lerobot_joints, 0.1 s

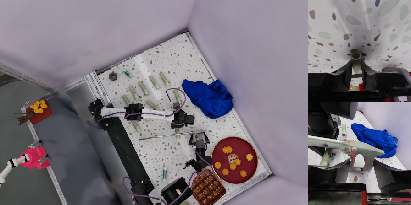R joints 3 117 55 50 -58 -26, 467 -144 102, 48 87 -11, 86 -44 27, 70. L joints -38 147 134 -75 -1 -104, 383 -37 19, 3 -1 -100, 91 -41 3, 25. Camera 219 -13 1434, 9 13 -99, 84 -54 0
{"right_j1.pos": 3.0, "right_j2.pos": 116.9, "right_j3.pos": 55.0, "right_j4.pos": 50.0, "right_j5.pos": -57.9, "right_j6.pos": -25.7, "right_grip.pos": 78, "left_j1.pos": -38.0, "left_j2.pos": 147.4, "left_j3.pos": 134.1, "left_j4.pos": -74.9, "left_j5.pos": -0.8, "left_j6.pos": -103.9, "left_grip.pos": 28}

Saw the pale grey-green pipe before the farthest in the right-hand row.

{"right_j1.pos": 2.4, "right_j2.pos": 116.7, "right_j3.pos": 56.0, "right_j4.pos": 47.1, "right_j5.pos": -55.6, "right_j6.pos": -31.8, "right_grip.pos": 34, "left_j1.pos": -38.0, "left_j2.pos": 147.9, "left_j3.pos": 134.0, "left_j4.pos": -75.0, "left_j5.pos": -0.8, "left_j6.pos": -103.7, "left_grip.pos": 0}
